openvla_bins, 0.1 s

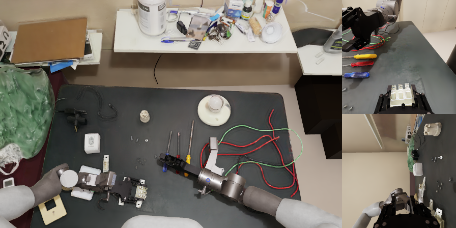R -26 156 1103, -92 -37 17, 0 42 91, 31. L -109 287 1144, 93 26 26, -14 90 -41, 42. Camera 1198, 0 -42 -91

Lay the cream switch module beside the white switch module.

128 128 128 128 128 128 115 128 128 128 128 128 128 0
